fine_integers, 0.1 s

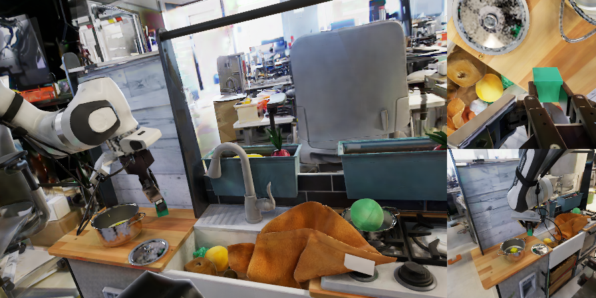R 710 101 87, 13 -14 -98, 75 66 0, 29. Camera 171 -366 420, 86 41 -30, 37 -91 -18
70972,10122,8712,12294,26951,-1138,2877

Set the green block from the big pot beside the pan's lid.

70980,9432,6918,10998,27361,-1177,11
